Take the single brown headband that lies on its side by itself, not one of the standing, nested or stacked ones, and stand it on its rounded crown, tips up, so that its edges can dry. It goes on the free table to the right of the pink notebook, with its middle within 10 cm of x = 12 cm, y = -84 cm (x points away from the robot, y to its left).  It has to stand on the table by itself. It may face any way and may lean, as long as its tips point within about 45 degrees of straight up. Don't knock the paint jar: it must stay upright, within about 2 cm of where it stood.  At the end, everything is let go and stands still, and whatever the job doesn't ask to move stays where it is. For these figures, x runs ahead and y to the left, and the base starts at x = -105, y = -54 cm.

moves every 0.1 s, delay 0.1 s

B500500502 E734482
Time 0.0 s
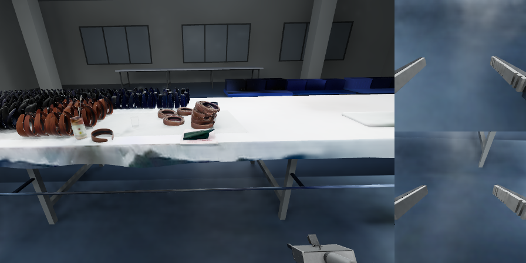C522 R601679384502566575600497501092e604639256 L408695368502568574600499498093e401642239 E502522

R499498501 L497500499 E734482
R500499501 L498500500 E691492
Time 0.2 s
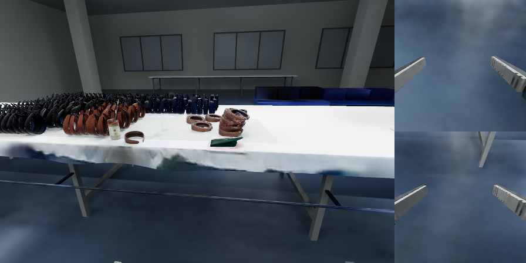C520 R625679369512566574599497486092e609640242 L431695381513568573599499483093e406642255 E516520

R500499501 E619499
E549500
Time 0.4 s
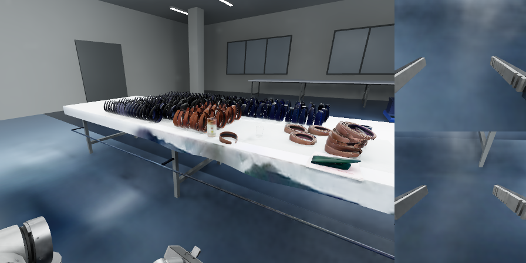C518 R665678291548566558579497439092e589638188 L504693398547568557577499437093e419641301 E539519

R501499501 L498500501 E510500
hold
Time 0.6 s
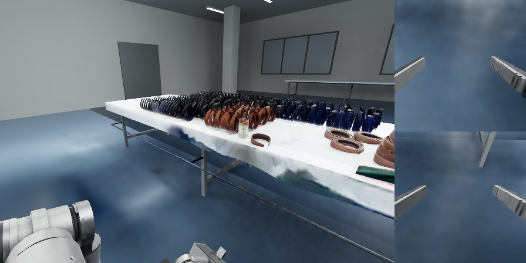C518 R674677265556566550569497428092e583638175 L530693395555568549567499426093e431640312 E547519

L495496503501502502460
L492492505501503503460
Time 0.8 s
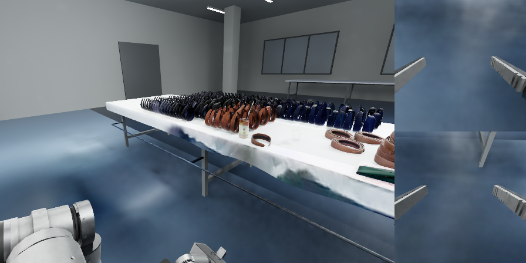C518 R674677264556566550569497427092e582638174 L530692395555568549566500425083e430640313 E547519

L483484509502507507464
L476476513503510511477
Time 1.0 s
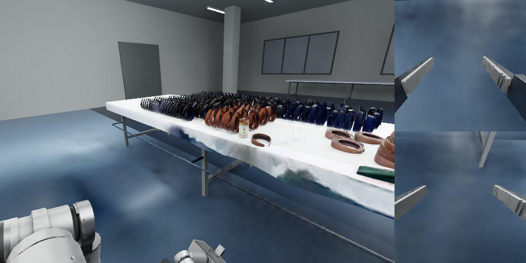C518 R674677264556566550569497427092e582638174 L528690396555569547564503423063e428640316 E547519

L467466520505514514490
L461460522506517517495
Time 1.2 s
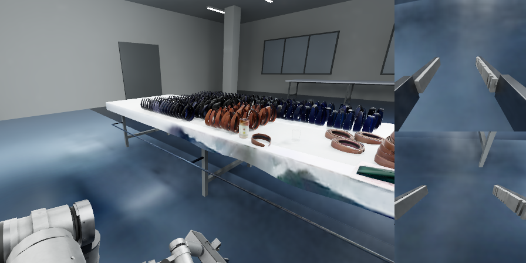C518 R674677264556566550569497427092e582638174 L522685399552573545556510418050e422637326 E547519

L457457525507517518500
L457457525506517518500
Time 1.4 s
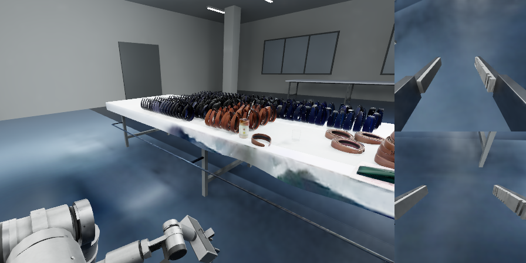C518 R674677264556566550569497427092e582638174 L513676404548577542543521412048e414630339 E547519

L456458525506517518500
L458456525506517518500
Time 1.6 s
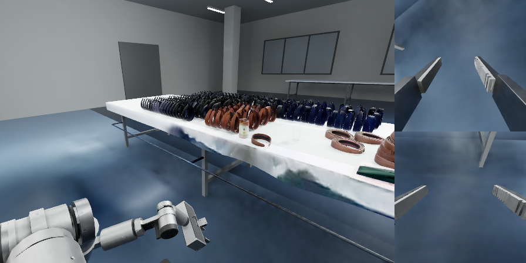C518 R674677264556566550569497427092e582638174 L504667409543581539528530409048e407620351 E547519

L457456525506517518500
L457455525506518518500
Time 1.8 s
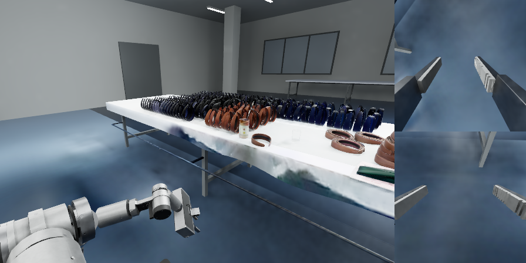C518 R674677264556566550569497427092e582638174 L495658414537585538511536408047e402609361 E547519

L458456524506518518500
L458456524506517518500
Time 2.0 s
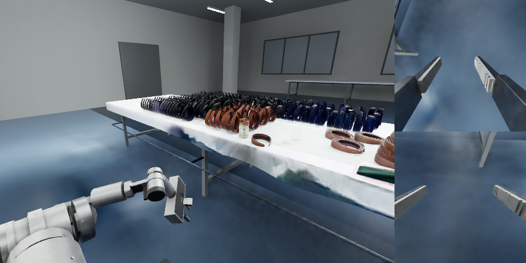C518 R674677264556566550569497427092e582638174 L486649419531588537493541409047e397596367 E547519

L457457524506516518500
L457457525506517518500
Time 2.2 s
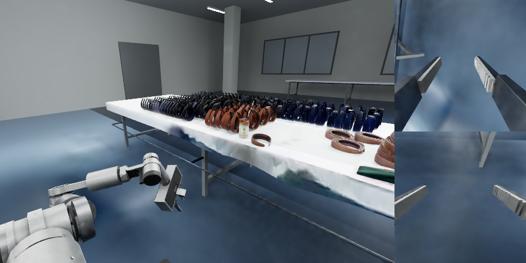C518 R674677264556566550569497427092e582638174 L477639424524589538475544413047e394585371 E547519

L457457524506517518500
L458457524506517518500
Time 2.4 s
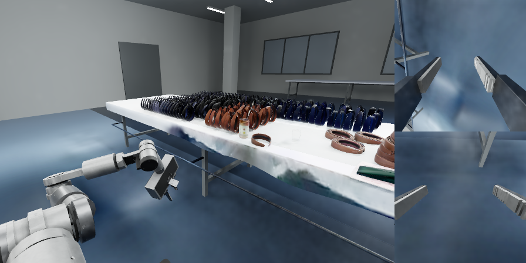C518 R674677264556566550569497427092e582638174 L468630430517590540458543420047e392577372 E547519

L458457524506517518500
L458456524506516518500
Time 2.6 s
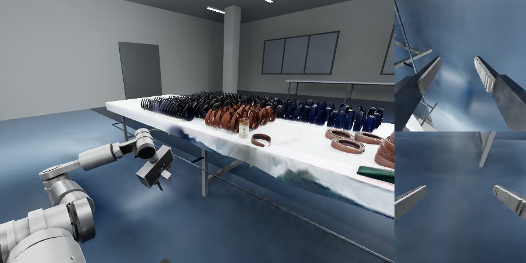C518 R674677264556566550569497427092e582638174 L459621435510590543442540429047e392572372 E547519

L459457523506516517500
L458456524506517517500
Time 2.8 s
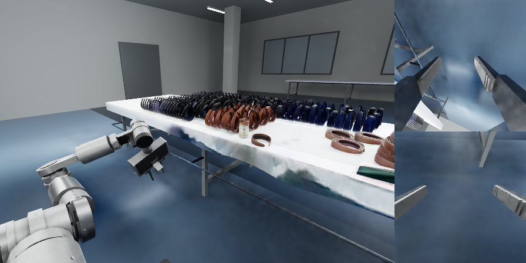C518 R674677264556566550569497427092e582638174 L450612440503589546428534439047e391568372 E547519

L458457524506516517500
L458457524506516518500
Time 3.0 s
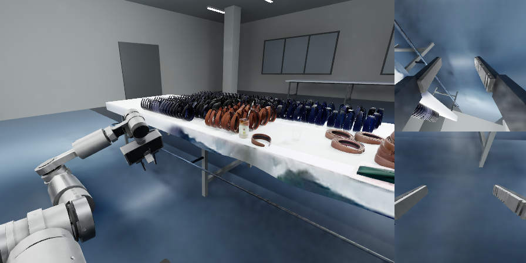C518 R674677264556566550569497427092e582638174 L440603446498587550417526451047e391566372 E547519

L458457524506516518500
L460458523506516517500
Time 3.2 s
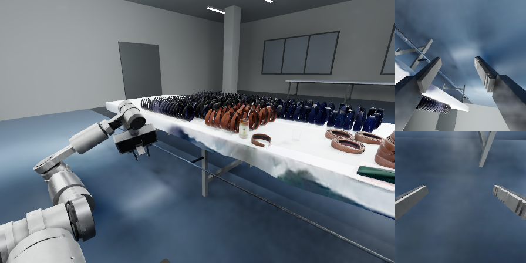C518 R674677264556566550569497427092e582638174 L431594451493583555408516464047e390565372 E547519

L466464520505514514500
L472470517504511511500
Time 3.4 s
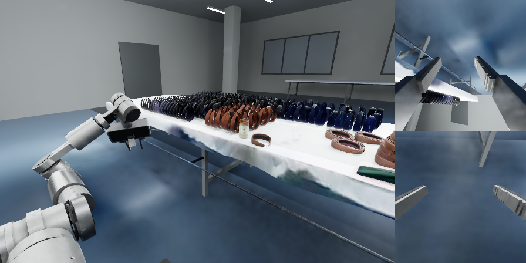C518 R674677264556566550569497427092e582638174 L423585456490580559403505476047e390563372 E547519

L481480511503507507500
L489489506502504504500
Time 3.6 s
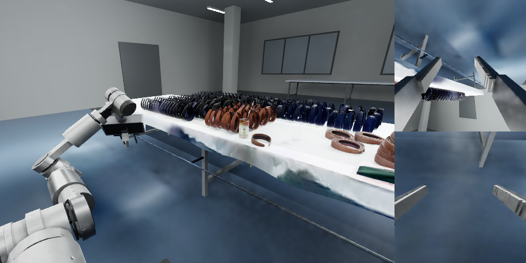C518 R674677264556566550569497427092e582638174 L417579459488577562401498483047e390563372 E547519

L495495503
L498499500
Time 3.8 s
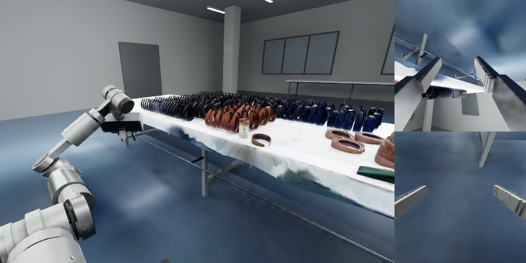C518 R674677264556566550569497427092e582638174 L416577460488576564401496486047e390563372 E547519

L500500500
hold
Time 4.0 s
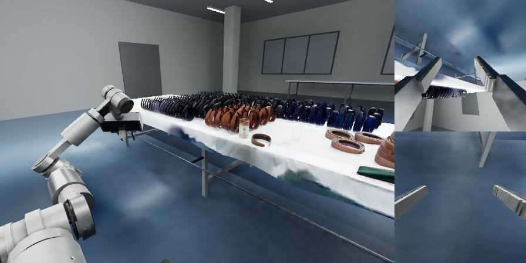C518 R674677264556566550569497427092e583638175 L415577460488576564401496486047e390563372 E547519

B505500494
B510499489
B514499484
B518499483
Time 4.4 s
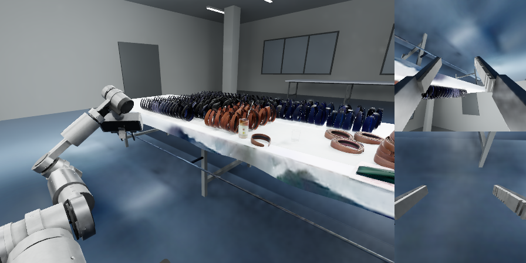C518 R674677264556566550568497427092e583638174 L417577461488576564401496486047e391563373 E547519

B518498481
B519498481
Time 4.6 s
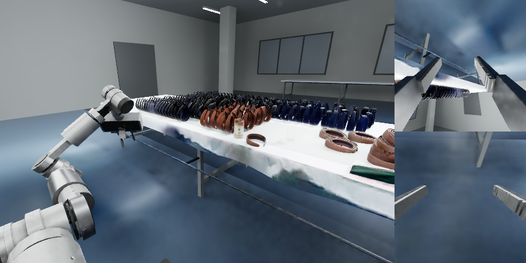C518 R673678262557566549567497426092e580638173 L418578462489576564401496487047e391563374 E547519

B519498481
B519498481
